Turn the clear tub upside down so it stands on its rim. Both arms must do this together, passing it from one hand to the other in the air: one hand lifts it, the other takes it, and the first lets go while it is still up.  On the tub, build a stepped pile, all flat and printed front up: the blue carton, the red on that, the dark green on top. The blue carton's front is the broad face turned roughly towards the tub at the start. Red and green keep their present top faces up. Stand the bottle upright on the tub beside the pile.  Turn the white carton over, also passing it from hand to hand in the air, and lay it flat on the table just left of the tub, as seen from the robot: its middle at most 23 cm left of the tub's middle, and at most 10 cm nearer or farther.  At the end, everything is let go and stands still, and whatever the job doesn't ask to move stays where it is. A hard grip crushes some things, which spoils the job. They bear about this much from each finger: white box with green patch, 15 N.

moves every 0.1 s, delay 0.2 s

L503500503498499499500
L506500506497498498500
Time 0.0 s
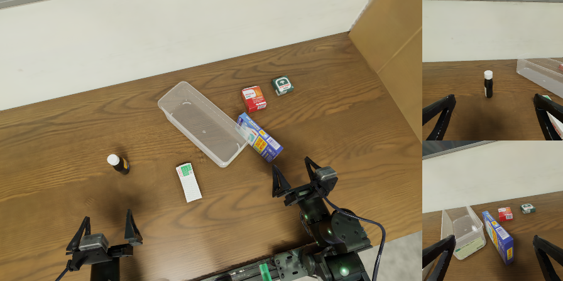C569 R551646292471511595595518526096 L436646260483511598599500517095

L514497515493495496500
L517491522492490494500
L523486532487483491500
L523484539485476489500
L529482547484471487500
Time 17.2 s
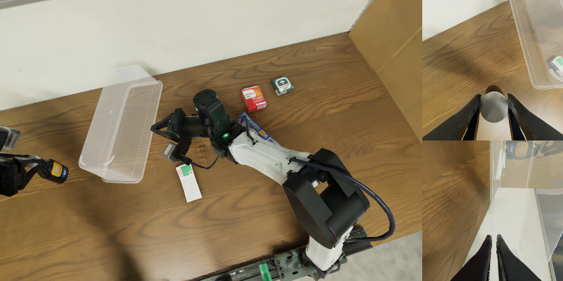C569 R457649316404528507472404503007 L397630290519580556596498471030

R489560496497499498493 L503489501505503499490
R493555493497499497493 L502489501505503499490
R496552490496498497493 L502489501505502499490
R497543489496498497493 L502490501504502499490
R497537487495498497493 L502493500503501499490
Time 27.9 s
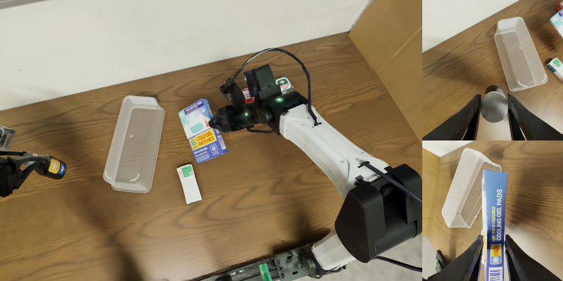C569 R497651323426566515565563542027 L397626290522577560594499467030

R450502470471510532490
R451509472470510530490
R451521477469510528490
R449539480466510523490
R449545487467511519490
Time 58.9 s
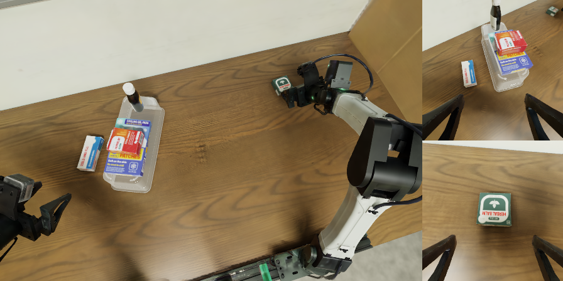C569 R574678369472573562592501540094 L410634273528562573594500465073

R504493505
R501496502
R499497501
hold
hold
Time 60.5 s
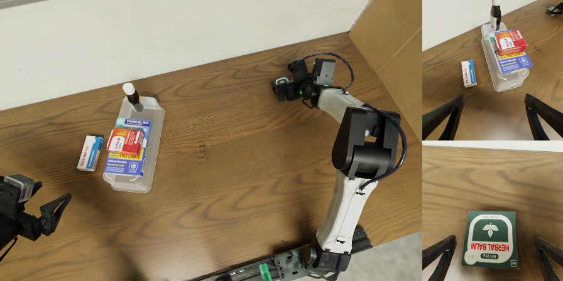C569 R570688381472571564592503538094 L410634273528562573594500465073

R494507502
R494507501
R494507500
R494504500499500498460
R494502500499500498460
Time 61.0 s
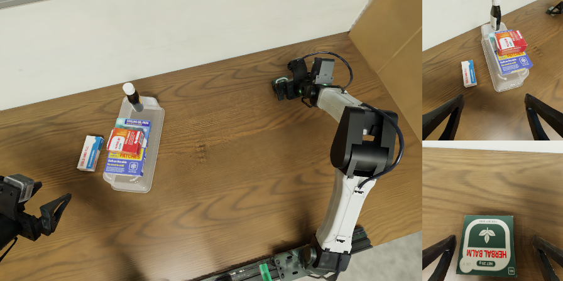C569 R570688383472571565593502537094 L410634273528562573594500465073

R490492498499499498480
R487482495499498498494
R474469487499494499494
R460456480500491499494
R443445473503487499504
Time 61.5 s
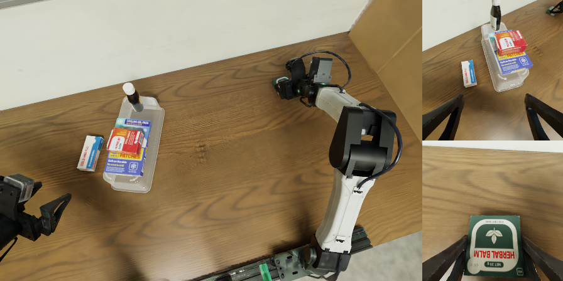C569 R568688382472572563593502538061 L410634273528562573594500465073

R434439467504485499500
R431442461503483499500
R432447459502483499500
R433451457502482499500
R434453456502482499500
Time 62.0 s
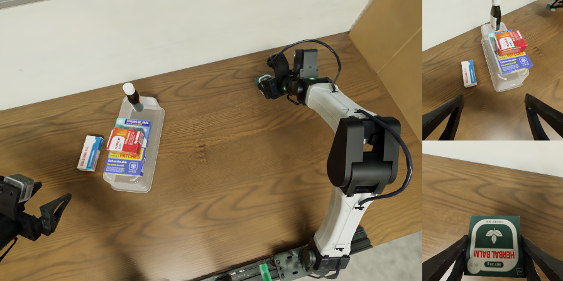C569 R545671372463573558585503552061 L410634273528562573594500465073

R433454456502482500500
R433455455502482500500
R433456456503482500500
R433454458504482500500
R431450461505482501500
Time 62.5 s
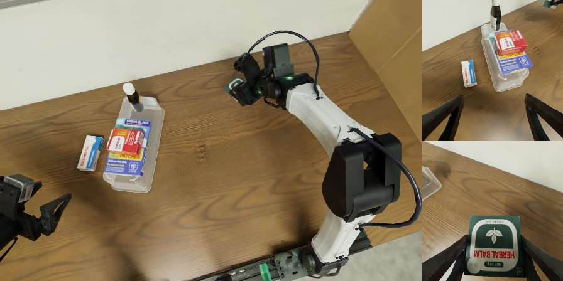C569 R517658356451574546572504570061 L410634273528562573594500465073

R431447462507482502500
R430450461507483503500
R431456459506483502500
R431463458505483502500
R431472459504483501500
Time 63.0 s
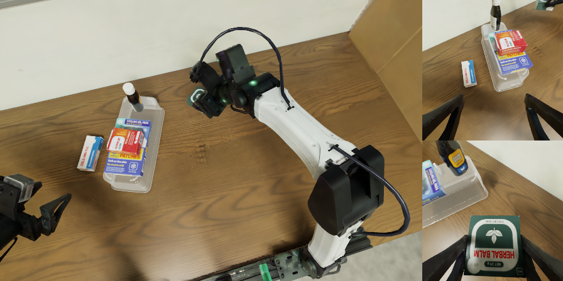C569 R487647339441574533552504585061 L410634273528562573594500465073

R431488460502484500500
R431501460500484498500
R434509461499485497500
R436508464500485498500
R449508471501488499500
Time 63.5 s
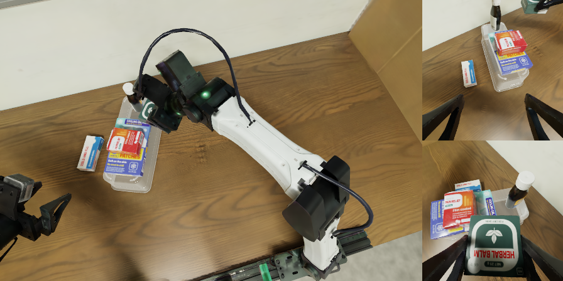C569 R457637322432571519529502596061 L410634273528562573594500465073

R460510476501490500500
R478511485501494499500
R488510491501496499500
R495506495501497499500
R497502497
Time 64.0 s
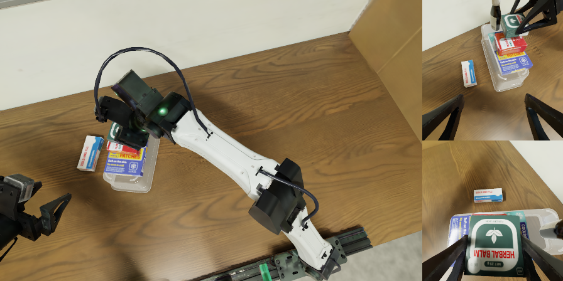C569 R438642311431571510516502599061 L410634273528562573594500465073

R497500497
R497499497
R497499497
R498500496
R499501497
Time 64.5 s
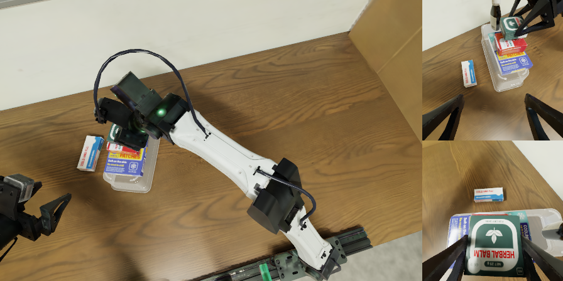C569 R438643311431572509515502599061 L410634273528562573594500465073

R500502498
R500502499
hold
hold
R501503499
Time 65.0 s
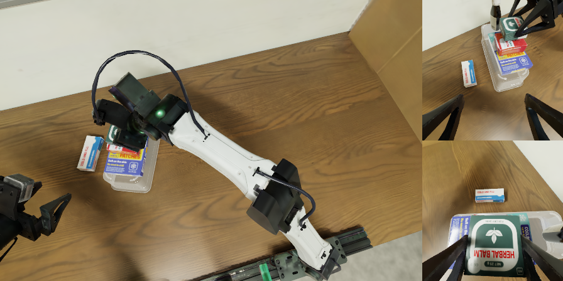C569 R437643310431572509514501599061 L410634273528562573594500465073

R501505499499501500500
R501509498499501501500
R502514497499502501500
R504513495498503501500
R505505494499503502500
R507506495499504500500
R507508495498504499500
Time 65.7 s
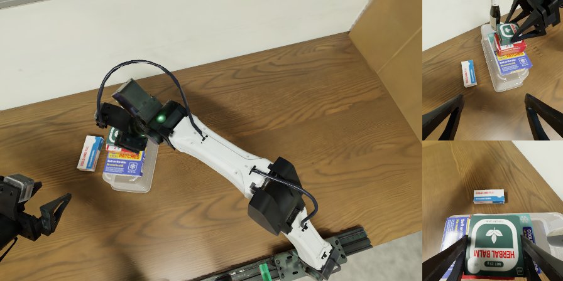C569 R436647311428569510513500599061 L410634273528562573594500465073

R507509495497503498500
R507509495497503497500
R507509495497503497500
R507510495497503497500
R508506494497502497500
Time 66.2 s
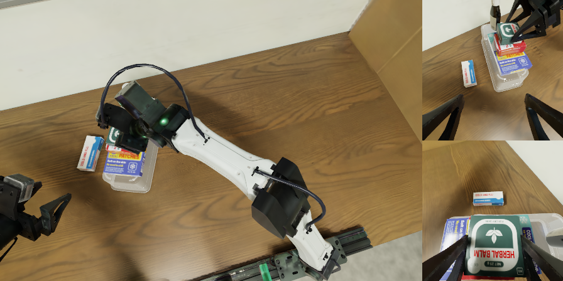C569 R436647311426567511515500599061 L410634273528562573594500465073

R509503494497502497500
R514492494498502497527
R519480493498502497527
R527464494500502499515
R534444497502502503500
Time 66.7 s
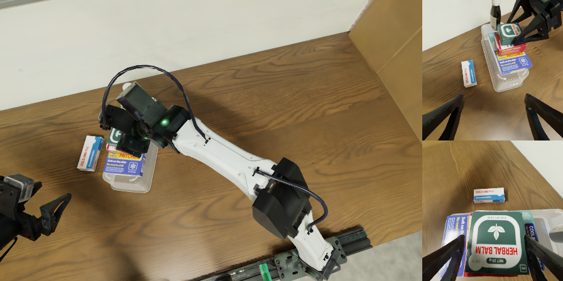C569 R438649310429570510515502599079 L410634273528562573594500465073

R546441498504501505500
R554449499504501505500
R553465500502501503500
R545477498
R531485497
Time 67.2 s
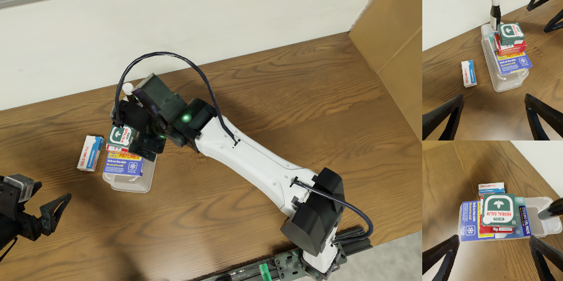C569 R452636307430570511517502598087 L410634273528562573594500465073

R521488497
R513488498
R510488499
R510486500
R509486500502500503500
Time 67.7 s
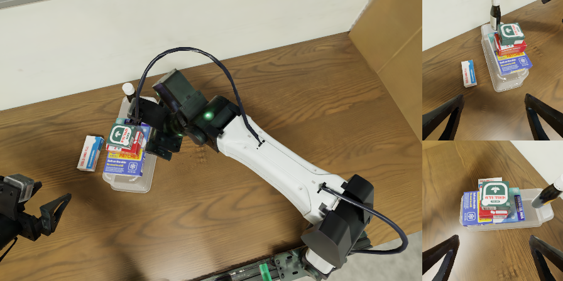C569 R460635306430571510517503599087 L410634273528562573594500465073

R510486500
R507487501
R503491501
R500498500
hold
